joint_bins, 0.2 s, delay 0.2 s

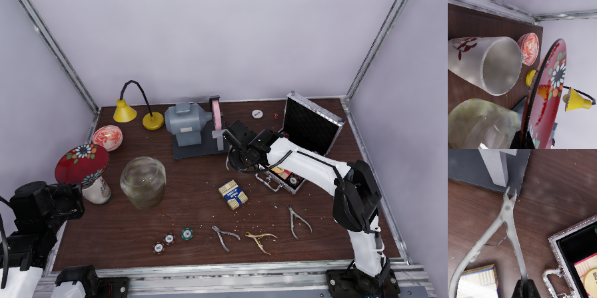R joints 46 122 105 -51 14 20, 379 -67 117, 44 9 -90, 37 -92 9, 6. L joints 4 35 38 -36 -3 -91, 246 421 217, 83 10 -54, 54 5 84, 4. Camera -90 -2 882, 56 0 -83, -3 -100 -2

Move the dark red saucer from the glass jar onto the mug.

128 127 129 130 127 129 0 127 127 125 129 129 128 0
